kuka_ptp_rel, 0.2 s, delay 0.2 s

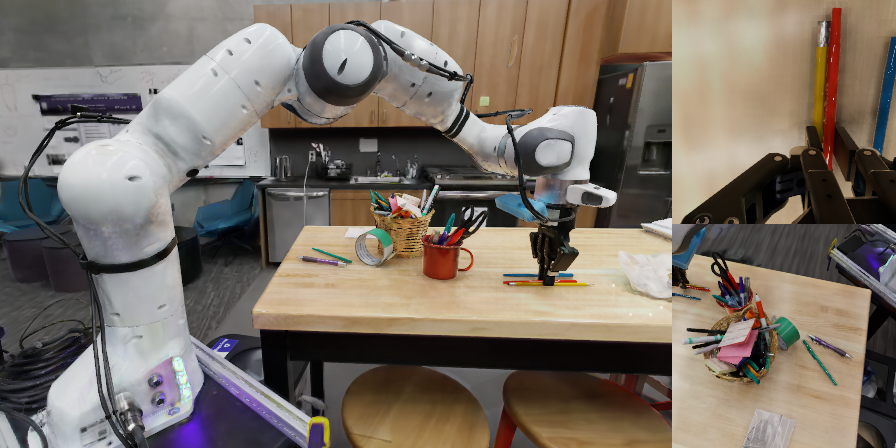R joints -29 50 -11 -69 11 119 13, 607 -455 15, -1 0 -100, 81 58 -1, 17. Camera -191 -515 323, 76 59 -26, 61 -79 -1

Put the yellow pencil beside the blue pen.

PTP_REL {A1 -0.40, A2 -0.10, A3 0.56, A4 -0.16, A5 -0.35, A6 0.28, A7 0.16}
